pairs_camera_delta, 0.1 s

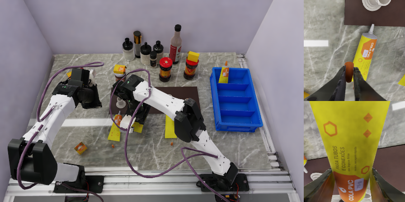R -49 62 993, 5 62 79, -95 -22 23, 41. L -235 14 942, 16 3 99, 97 -19 -15, 12. Camera 957, 0 -53 -85

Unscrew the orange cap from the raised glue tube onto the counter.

R: position x=-7 y=+22 z=+28 rotation rx=-0.6 ry=-4.0 rz=-8.2 grip=-41 | L: position x=+0 y=+0 z=+0 grip=-12
